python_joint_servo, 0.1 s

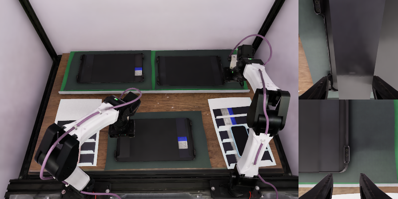R joints -7 118 97 -41 -3 -5, 503 -360 100, 46 -1 -89, -3 -100 0, 31. L joints -36 90 63 -63 1 -36, 213 152 78, -1 0 -100, 1 -100 0, 50. Camera -161 38 953, 54 0 -84, -2 -100 -1
right.servo_j([-0.125, 2.066, 1.686, -0.717, -0.055, -0.091])
right.gripper.move(0.031)
left.servo_j([-0.623, 1.574, 1.095, -1.103, 0.019, -0.626])
left.gripper.move(0.050)

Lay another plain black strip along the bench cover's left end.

right.servo_j([-0.126, 2.070, 1.698, -0.696, -0.059, -0.090])
right.gripper.move(0.032)
left.servo_j([-0.624, 1.575, 1.095, -1.102, 0.019, -0.630])
left.gripper.move(0.043)
